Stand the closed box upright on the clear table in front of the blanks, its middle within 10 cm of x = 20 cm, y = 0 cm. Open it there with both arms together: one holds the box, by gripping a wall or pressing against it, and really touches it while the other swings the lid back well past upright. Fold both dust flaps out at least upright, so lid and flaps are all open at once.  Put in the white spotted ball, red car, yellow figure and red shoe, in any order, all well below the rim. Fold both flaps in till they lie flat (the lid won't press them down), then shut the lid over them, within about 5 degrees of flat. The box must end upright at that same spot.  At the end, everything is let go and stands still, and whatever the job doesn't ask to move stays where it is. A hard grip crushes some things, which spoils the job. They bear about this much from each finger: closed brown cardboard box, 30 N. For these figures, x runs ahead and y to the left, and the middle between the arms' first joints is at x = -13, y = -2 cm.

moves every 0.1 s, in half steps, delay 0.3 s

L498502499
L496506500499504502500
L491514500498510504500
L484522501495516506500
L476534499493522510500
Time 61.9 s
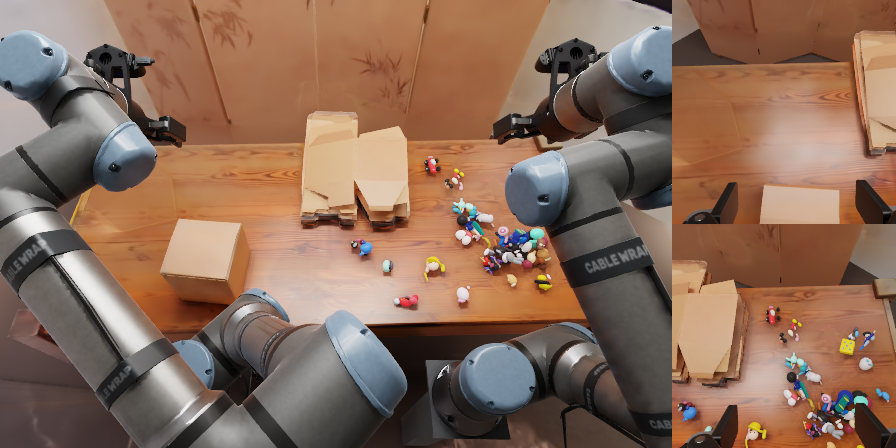C558 R585644380499588547600501501088 L417648382503589545600497498087

L469544500490528511500
L463552497489536512500
L457560496486542513500
L454568494486548515500
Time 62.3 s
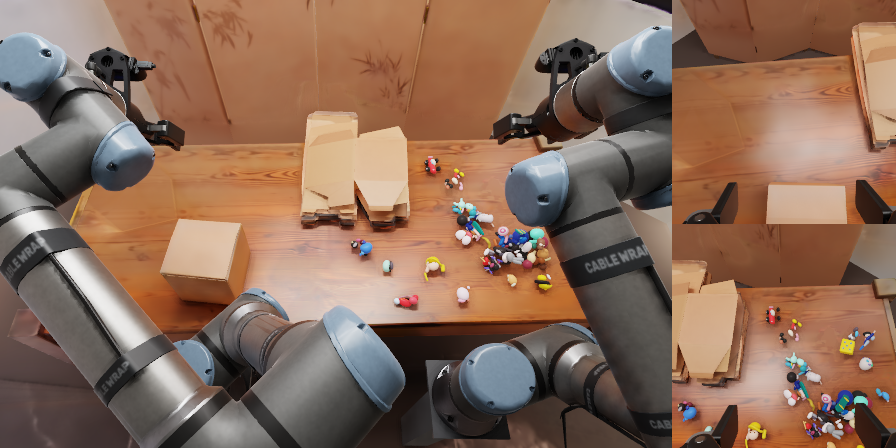C558 R585644380499588547600501501088 L415650382504590543600499492087

L451576491485554517500
L448582487483558516500
L447588484484562514500
L446592482484566514500
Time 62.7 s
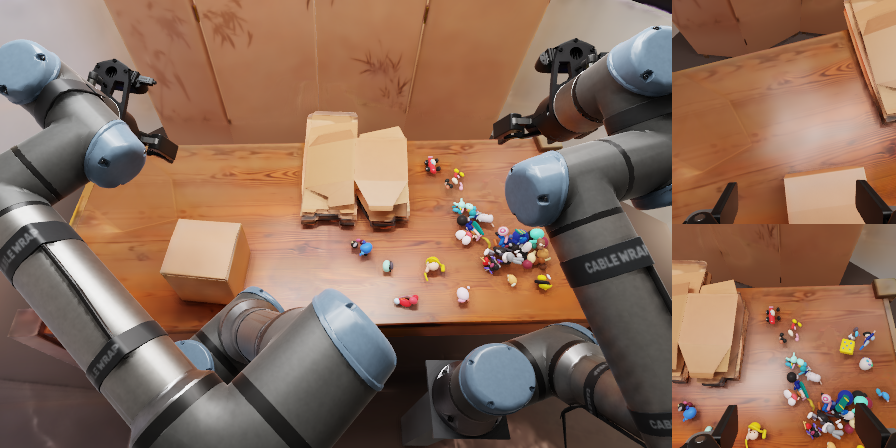C558 R585644380499588547600501501088 L410657381505592538597504476087

L446594477483570512500
L447596476484572510500
L449596472485574508500
L453596469487576504500
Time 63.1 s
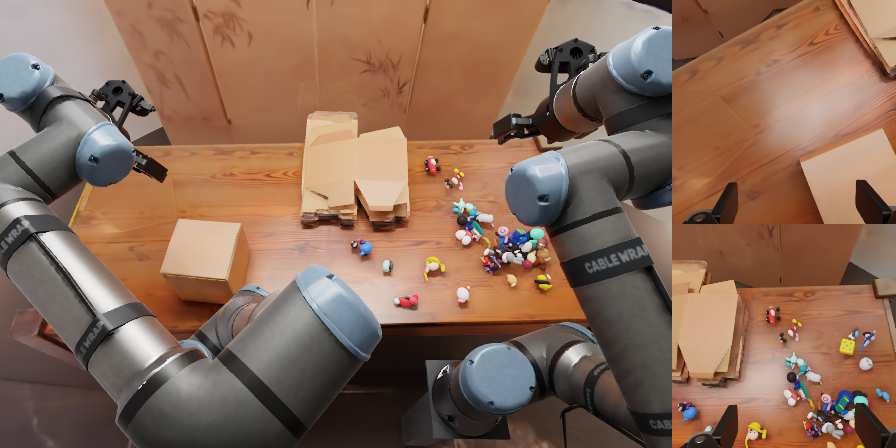C558 R585644380499588547600501501088 L404667380508595530587508452087

L456596467487576503500
L460594464488576501500
L463590463489574499500
L466588460492572498500
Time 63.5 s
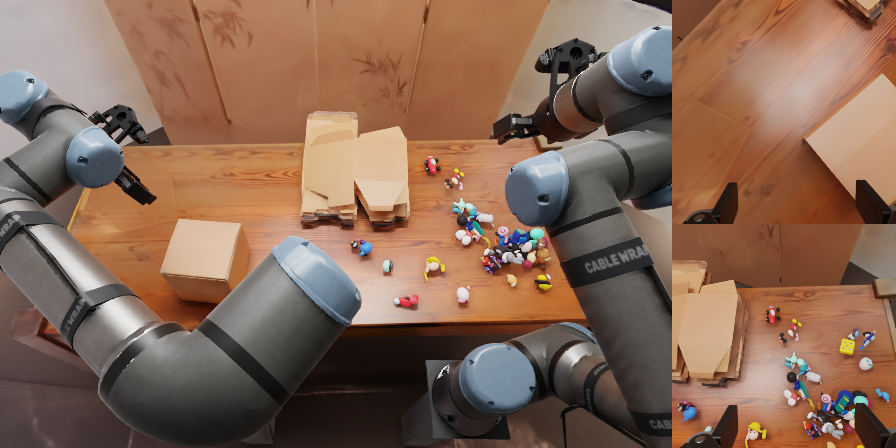C558 R585644380499588547600501501088 L398679376512597520568507427087

L471582460494570495500
L474578462495566493500
L479572462495562493500
L481566466497558492500
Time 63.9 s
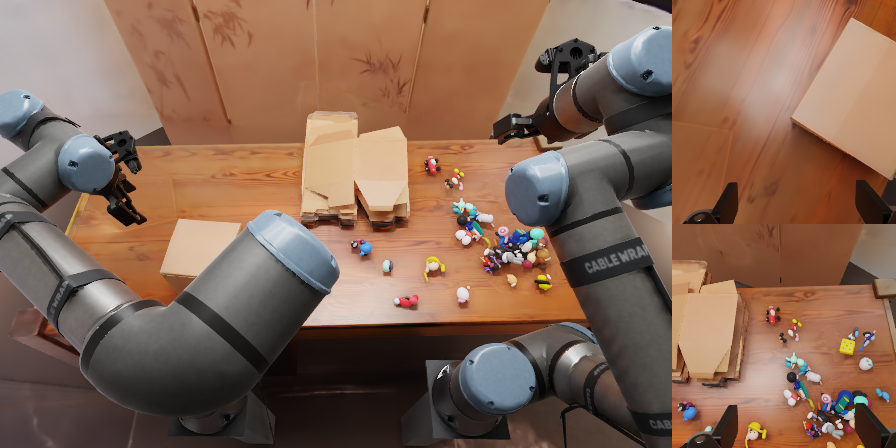C558 R585644380499588547600501501088 L393690372517598511542503409087

L485558468497552492500
L486550470499546493500
L489542474499538493500
L492534480499530493500
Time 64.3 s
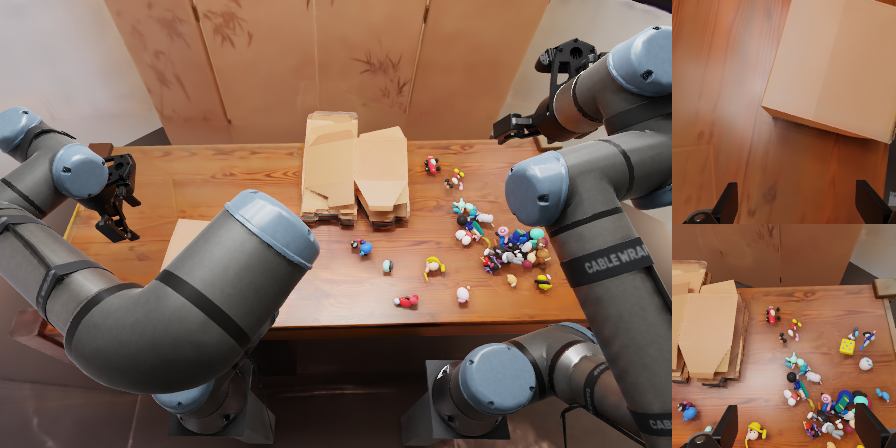C558 R585644380499588547600501501088 L390699368522598504516501401087

L494524486500522496500
L496516489499514497500
L498510495501508498500
L499506497
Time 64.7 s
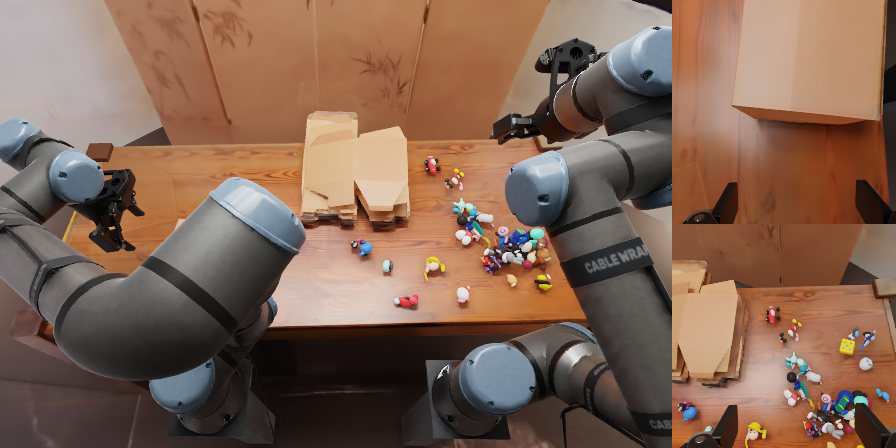C558 R585644380499588547600501501088 L389704365525597500499500400087

hold
hold
hold
hold
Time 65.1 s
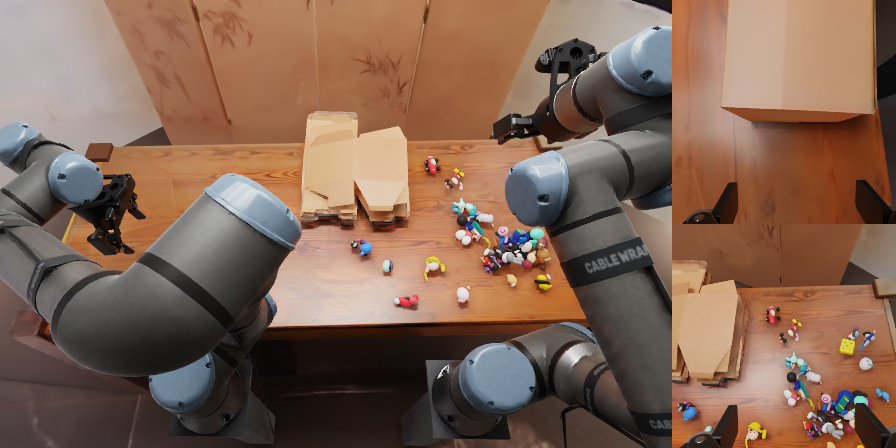C558 R585644380499588547600501501088 L389705364526597499495500400087

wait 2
R495502504
R483506516502496501500
R461516532502490501500
R435526552503482504500
R406538571504474505500
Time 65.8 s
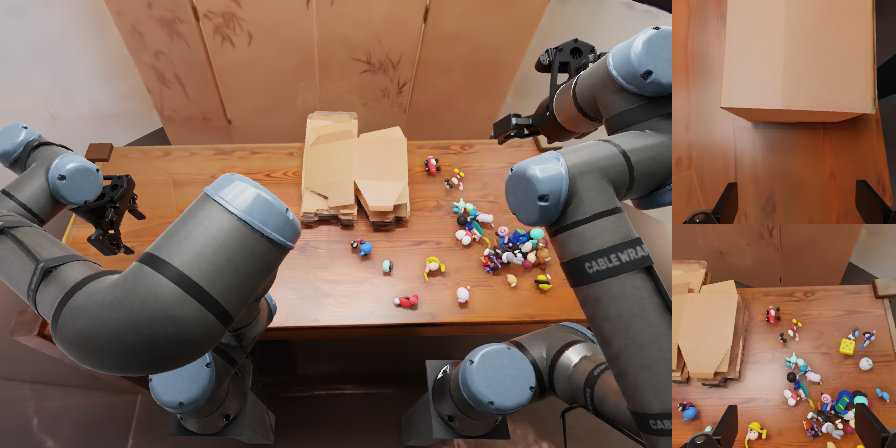C558 R585644380499588547600501501088 L389706364526597499495501400087

R376552585507466508500
R346564595509458509500
R318576598511452510500
R294588597512446511500
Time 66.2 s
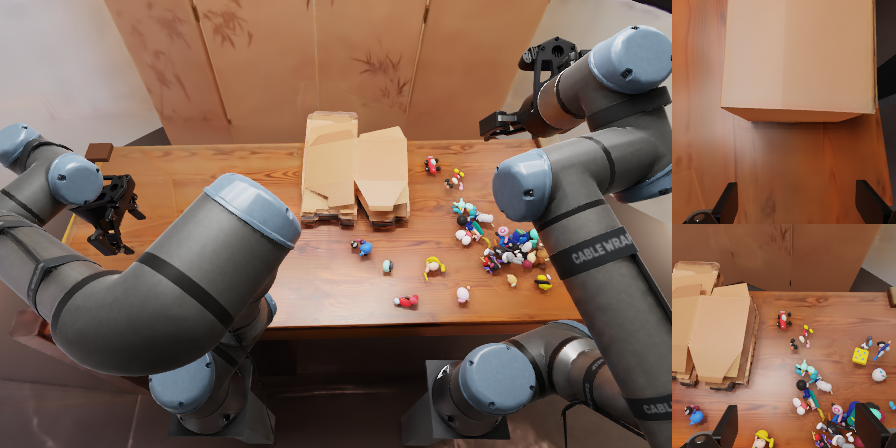C558 R578647385495588548600502507088 L389706364526597499495500400087

R272600586512440511500
R319580561511452510500
R306588545511450510500
R294596530512446513500
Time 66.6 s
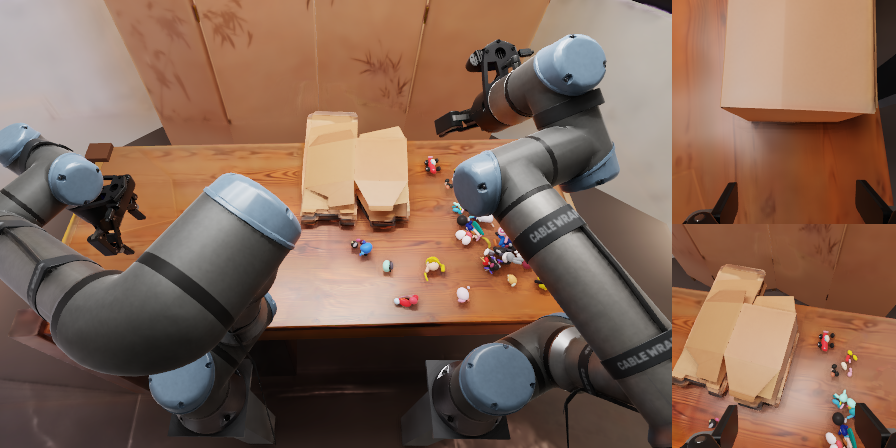C558 R558655397482585549596505526088 L389706364526597499495500400087

R268610515513438514500
R313588506511450510500
R303596485512446511500
R298602465513442514500
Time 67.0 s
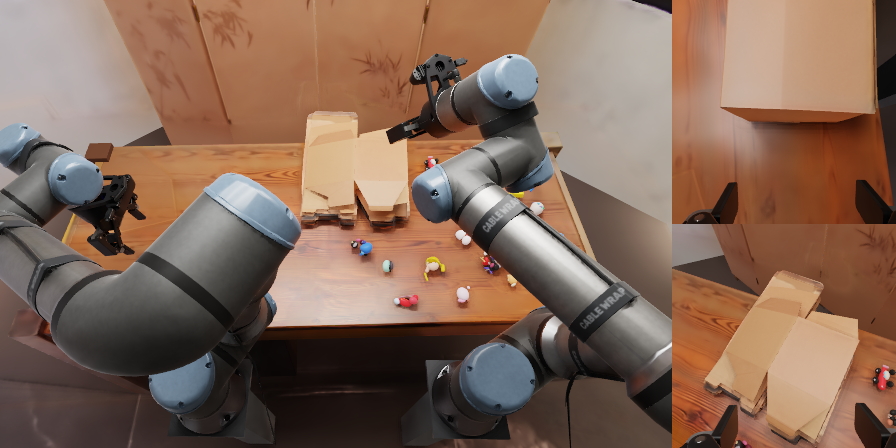C558 R533666404467582547588508547088 L389706364526597499495500400087

R283612441515436514500
R277620418518430518500
R331594427513446514500
R339592411513446514500
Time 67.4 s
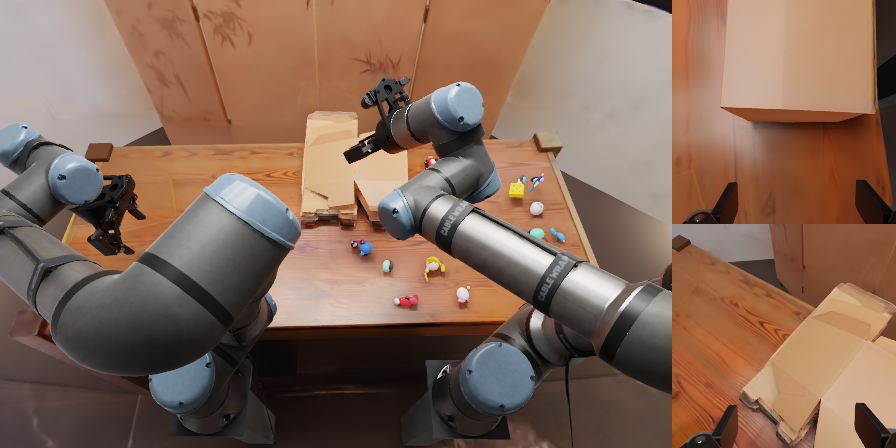C558 R509678404453577542574509566088 L389706364526597499495500400087

R350590394515446514500
R351592375514442516500
R359592359516440517500
R374588351516440517500
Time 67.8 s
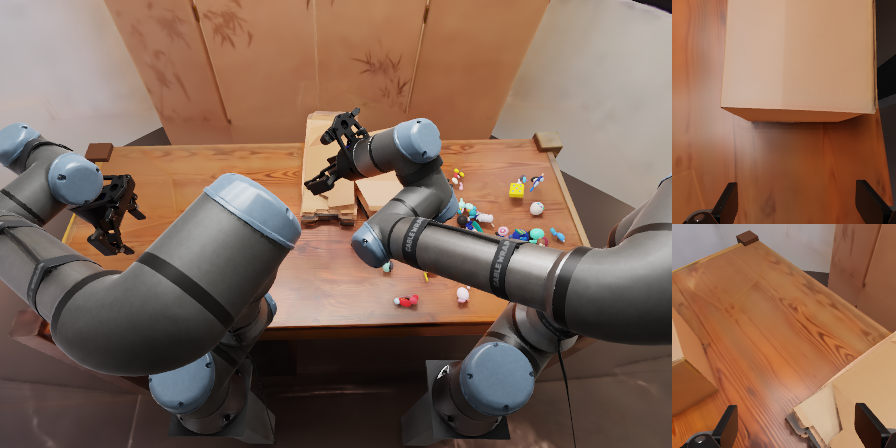C558 R485691395438572533554508583088 L389706364526597499495500400087

R392578351514444516500
R412568356514448516500
R430558368512454515500
R448546386510462512500
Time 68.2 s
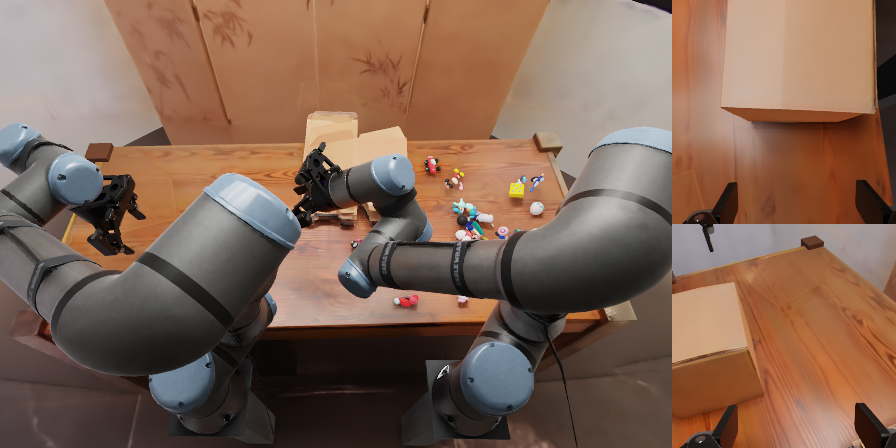C558 R468702379427565521532506595088 L389706364526597499495500400087

R462536407508470511500
R476526432505478507500
R484516456504486505500
R492510476503492504500
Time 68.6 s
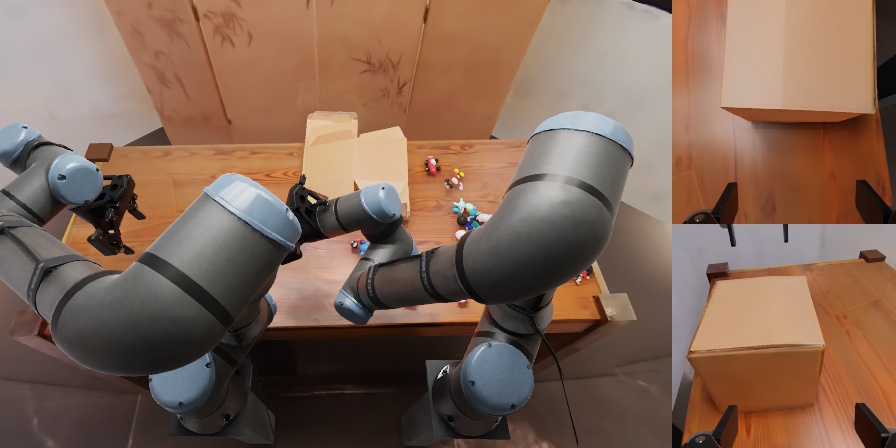C558 R458709363420560509513502599088 L389706364526597499495500400087

R496506487
R496502494
R499502497
hold
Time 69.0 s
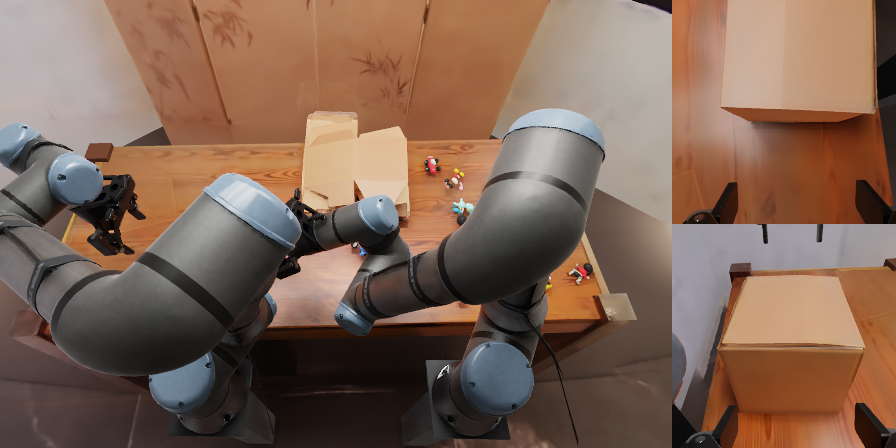C558 R456712357418557505506500600088 L389706364526597499495500400087

hold
hold
hold
hold
